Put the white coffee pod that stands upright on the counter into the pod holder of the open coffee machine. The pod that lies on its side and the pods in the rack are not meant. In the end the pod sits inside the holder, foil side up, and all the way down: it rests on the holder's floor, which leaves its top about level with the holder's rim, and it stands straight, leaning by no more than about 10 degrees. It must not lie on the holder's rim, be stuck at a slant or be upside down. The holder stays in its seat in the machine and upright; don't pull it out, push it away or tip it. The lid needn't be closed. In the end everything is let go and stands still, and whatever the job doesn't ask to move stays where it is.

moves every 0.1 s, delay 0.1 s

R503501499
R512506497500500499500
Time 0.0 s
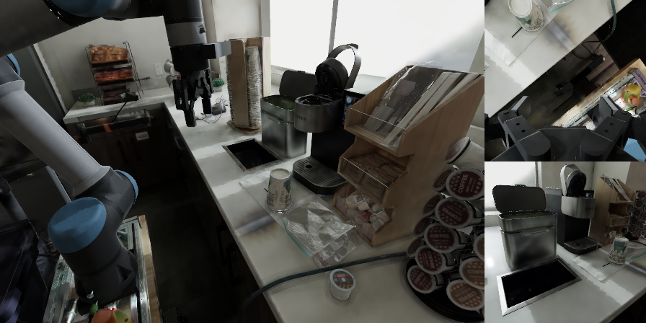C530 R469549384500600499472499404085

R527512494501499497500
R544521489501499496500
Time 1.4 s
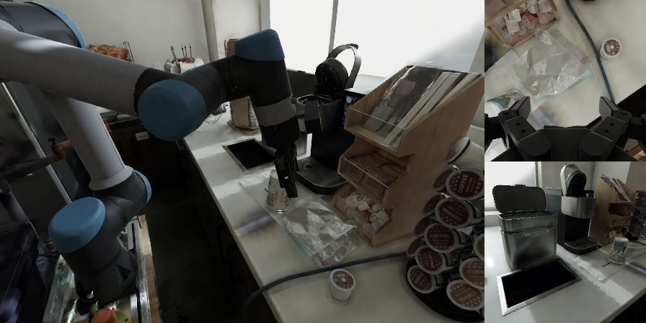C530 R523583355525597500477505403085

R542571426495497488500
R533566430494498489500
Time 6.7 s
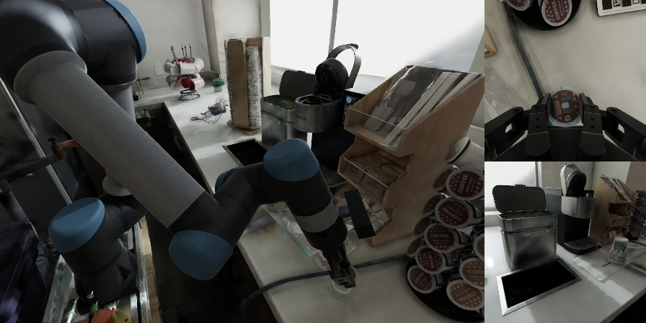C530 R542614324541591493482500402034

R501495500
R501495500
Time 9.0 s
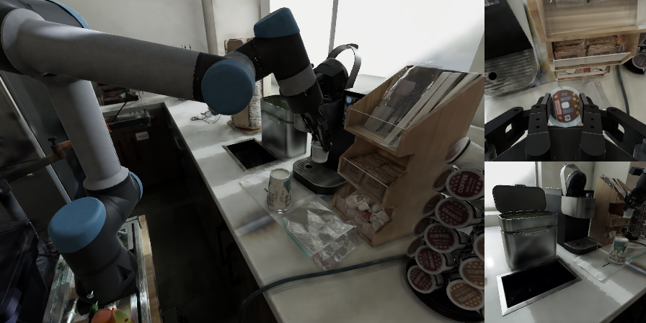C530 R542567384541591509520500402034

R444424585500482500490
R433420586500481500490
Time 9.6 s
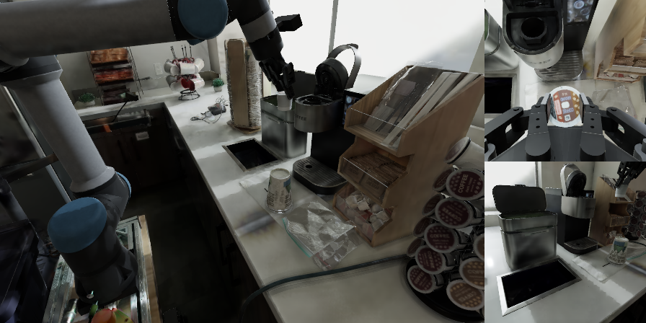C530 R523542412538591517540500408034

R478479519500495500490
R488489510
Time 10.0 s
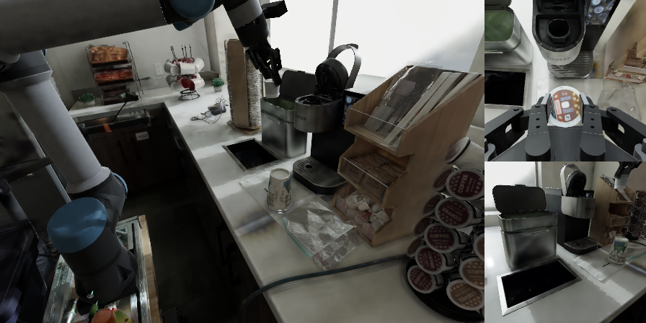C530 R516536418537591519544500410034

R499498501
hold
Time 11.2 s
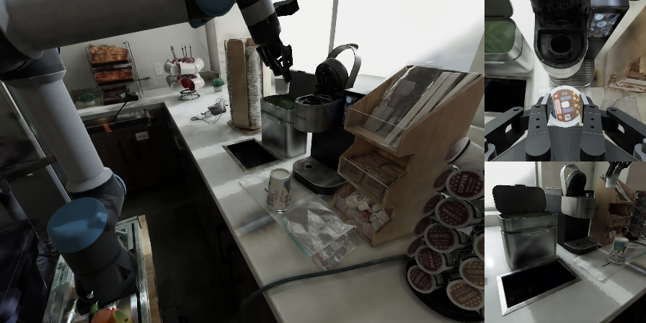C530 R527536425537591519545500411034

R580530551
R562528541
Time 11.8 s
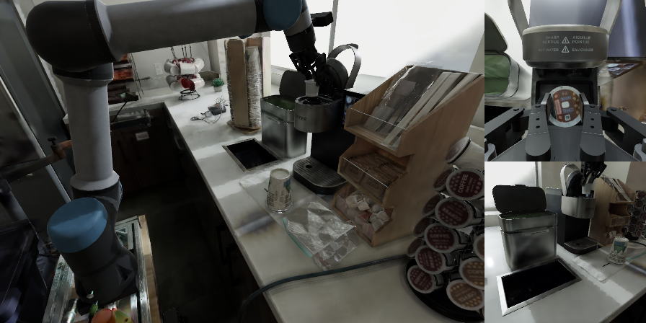C530 R551543439537591519545501411034

R505505503
R503504501
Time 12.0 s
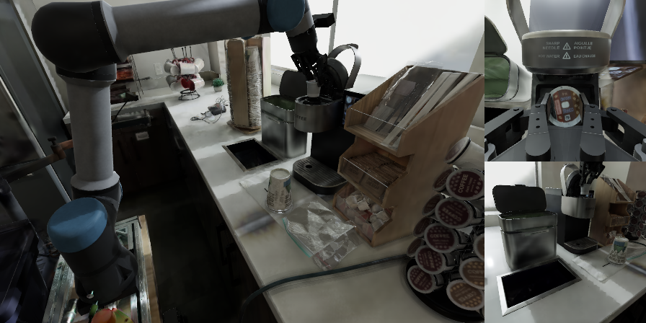C530 R552544440537591519545500411034

R501502500
hold
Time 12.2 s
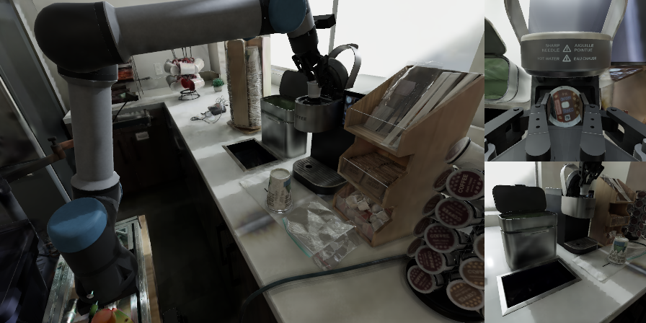C530 R553544440537591519545500411034

hold
hold
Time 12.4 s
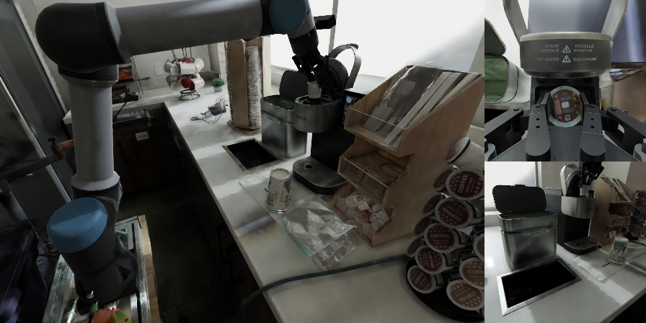C530 R553545440537591519545500411034

hold
R498503499
R498506499
R498512499
R498516499
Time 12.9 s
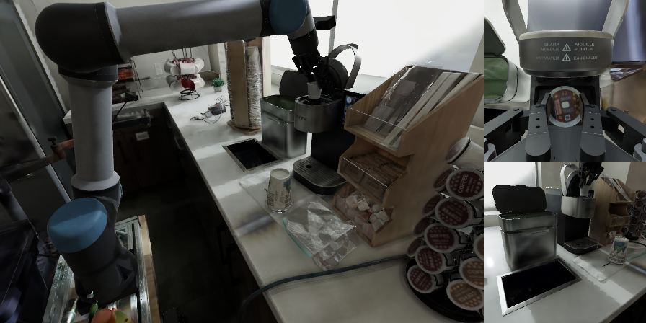C530 R553546440537591519545500411034

R499515499
R499516499
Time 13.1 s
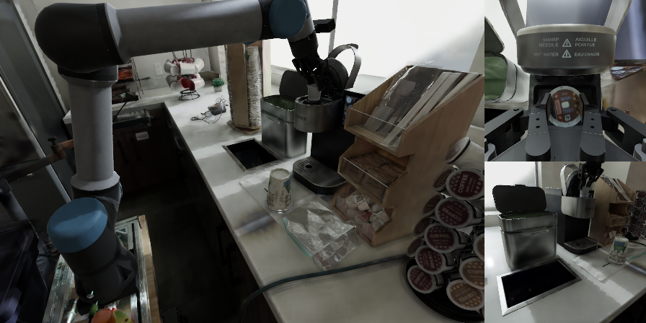C530 R553547440537591519545500411034

R499517499
R499515499
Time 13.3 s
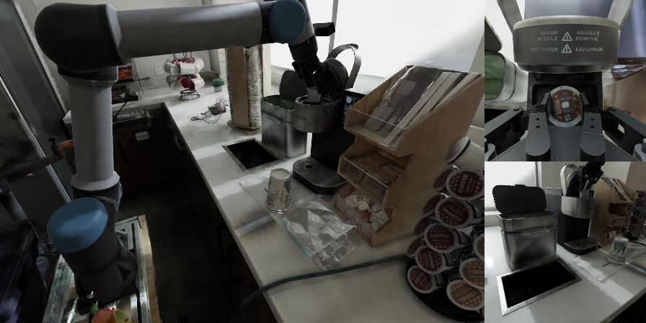C530 R553550440537591519545500411034

R499513499
R499509499500500499526
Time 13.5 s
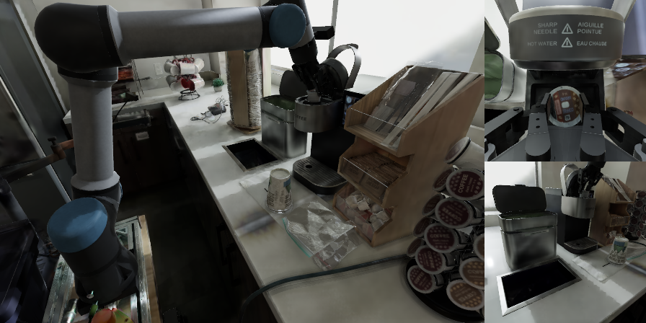C530 R553552440537591519545500411034

R499505499500500499526
R499502499500500499526
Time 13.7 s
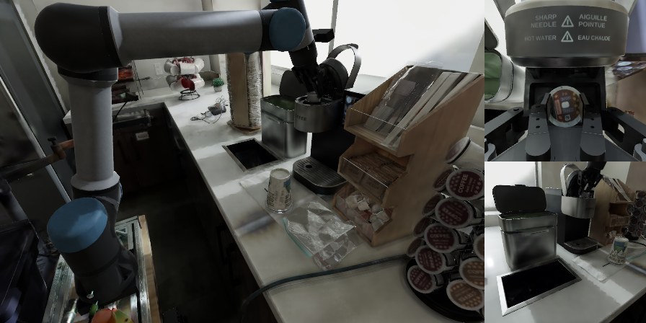C530 R553553440537591519545500411034

R499500499500500500526
R499499500500500500526
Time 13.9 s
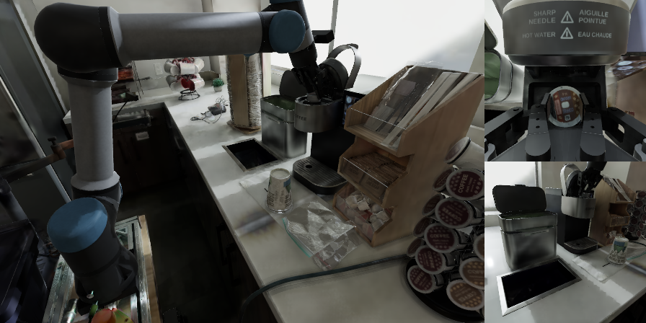C530 R553554440538591519545500411041

R499499500500499500512
hold
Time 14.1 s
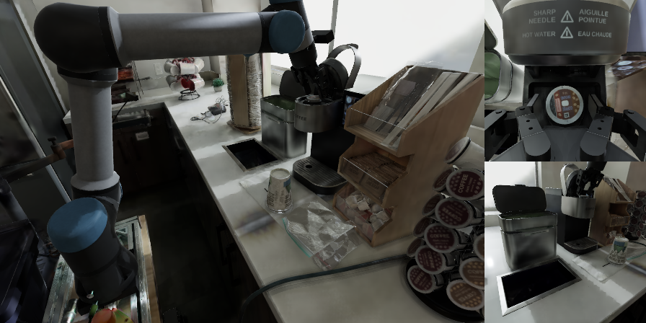C530 R553553440538591519545500411059

hold
hold
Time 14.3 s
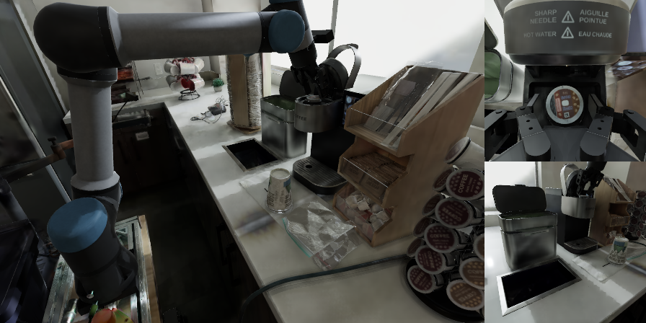C530 R552553440538591519545500411060

hold
hold
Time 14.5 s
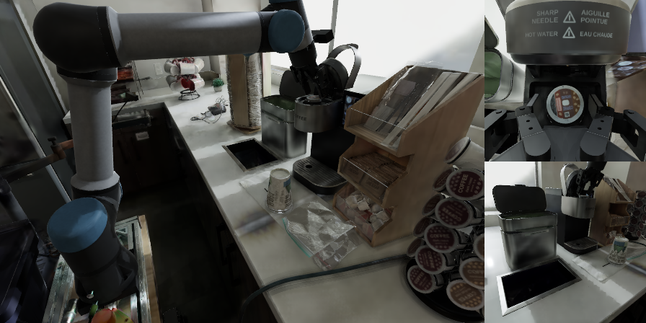C530 R552553440538591519546500411060

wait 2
R498496498500501500508
R497491498500501500508
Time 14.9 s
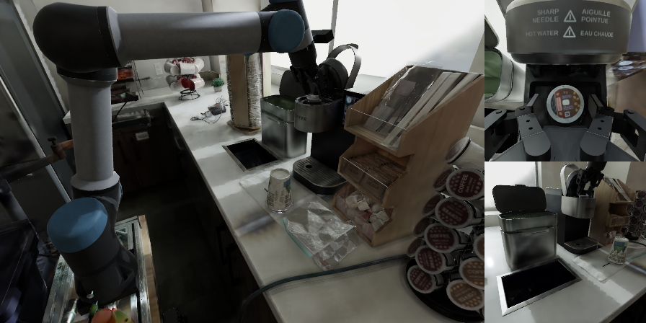C530 R552553440538591519546500411060

R494486496500501500517
R493481496500500500517
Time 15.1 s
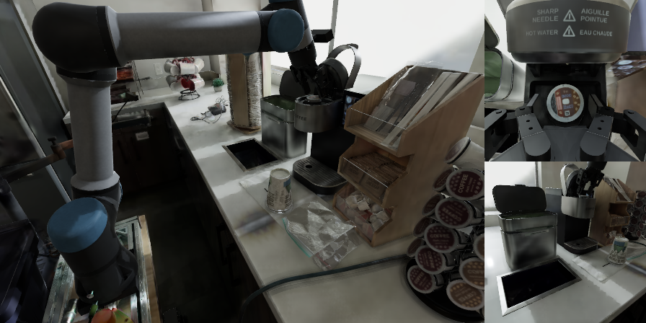C530 R552553440537591519546500411062

R492478495500500500513
R493478496500500499509
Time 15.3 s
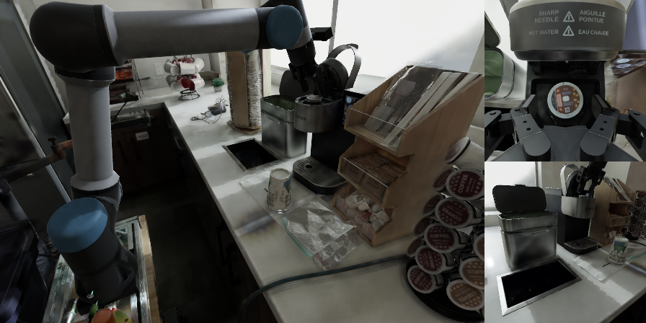C530 R551551440537591519545500411070

R493477496500500499513
R492476496500500499509
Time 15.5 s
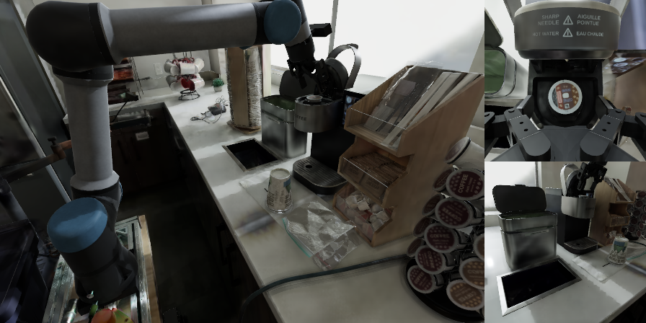C530 R550549439537591519545500411077

R492475495500500499509
R492474495500500499509
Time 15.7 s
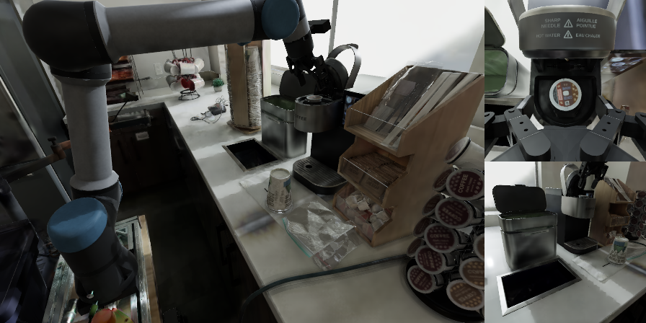C530 R548546438537591519546500411081

R493478496
R496483497
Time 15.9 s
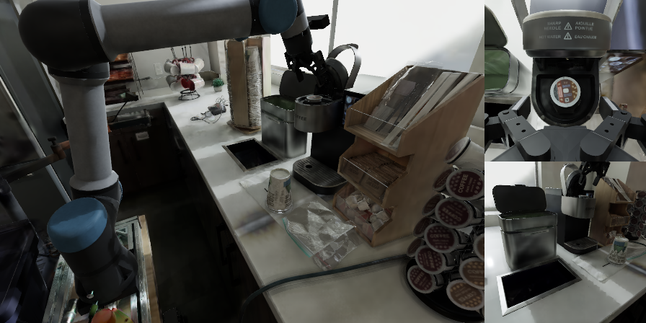C530 R548544438537591519546500411085

R498488498
R499492499
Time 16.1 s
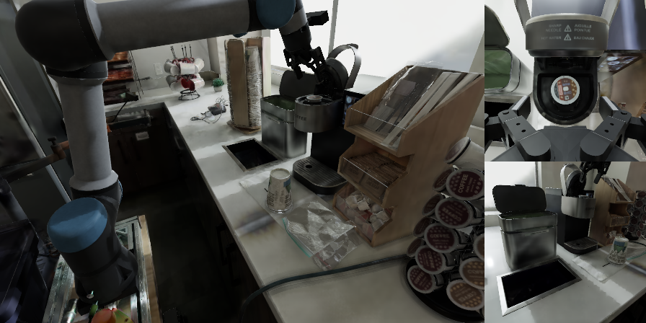C530 R547542438537591519546500411085

R500495499
R500496500
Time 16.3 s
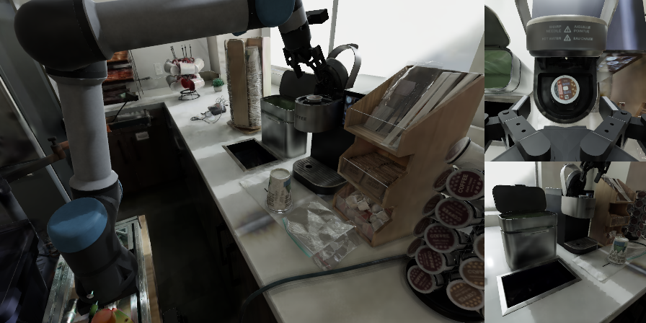C530 R547541437537591519546500411085

R501497500
R501498500
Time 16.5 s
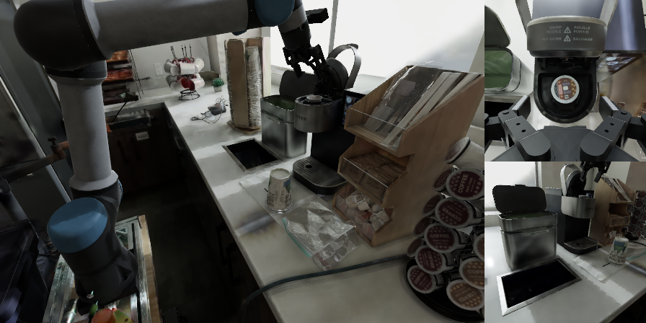C530 R547541437538591519546500411085

hold
hold
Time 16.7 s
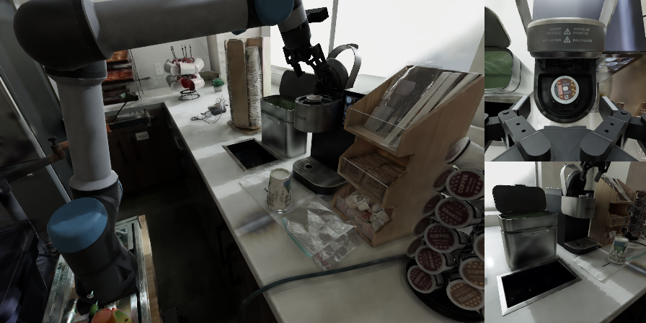C530 R547540437538591519546500411085

hold
hold
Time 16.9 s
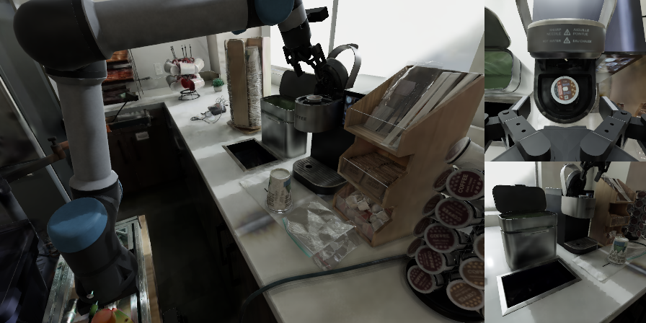C530 R547540437538590519545500411085

hold
hold
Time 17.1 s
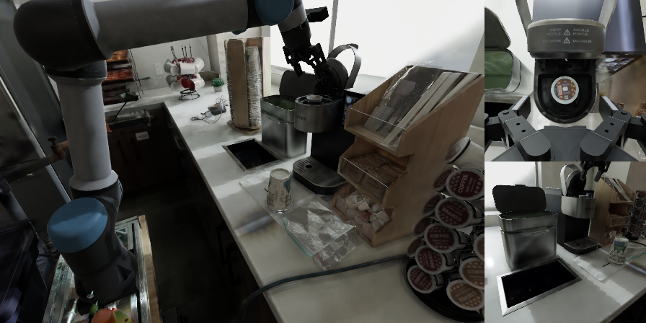C530 R547540437538590519545500411085

hold
hold
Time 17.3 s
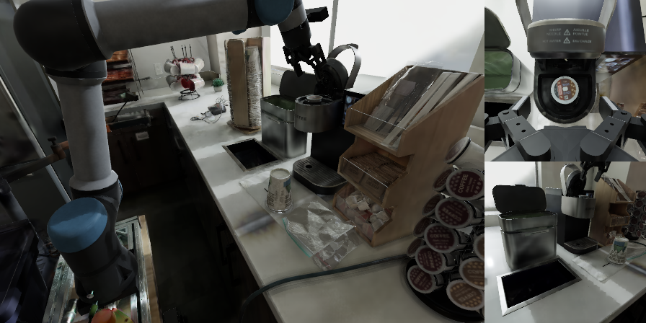C530 R547540437538590519545500411085

hold
hold
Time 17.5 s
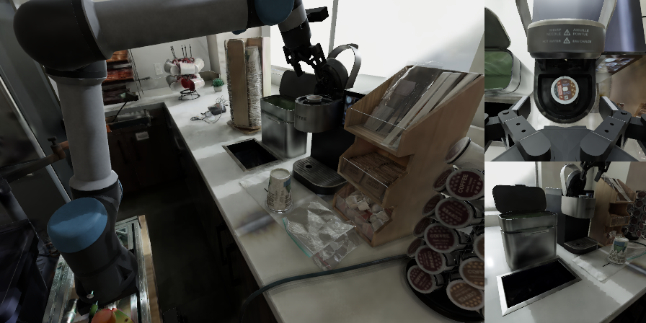C530 R547540437538590519545500411085

hold
hold
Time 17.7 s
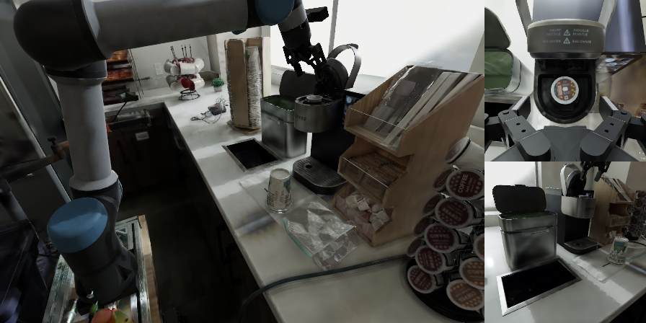C530 R547540437538590519545500411085

hold
hold
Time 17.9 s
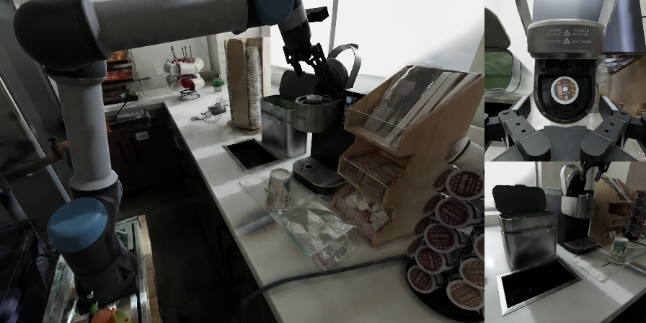C530 R547540437538590519545500411085

done
